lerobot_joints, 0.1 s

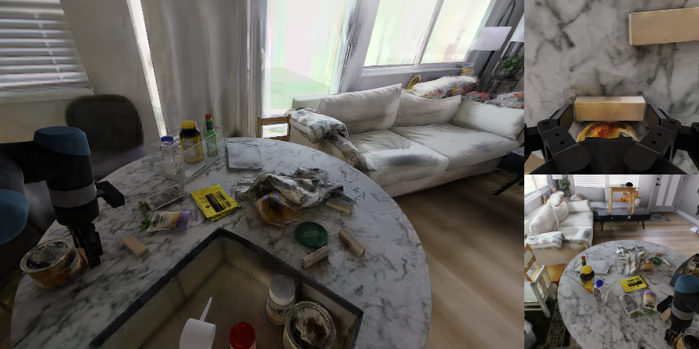R joints -192 -91 149 -137 -92 -8, 267 71 16, -21 1 -98, -7 -100 0, 82. Camera 213 -466 494, 69 46 -56, 57 -82 2
{"j1.pos": -192.2, "j2.pos": -90.8, "j3.pos": 149.5, "j4.pos": -137.0, "j5.pos": -91.8, "j6.pos": -8.1, "grip.pos": 96}

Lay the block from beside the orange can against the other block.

{"j1.pos": -192.1, "j2.pos": -91.5, "j3.pos": 149.6, "j4.pos": -136.3, "j5.pos": -91.8, "j6.pos": -8.2, "grip.pos": 48}
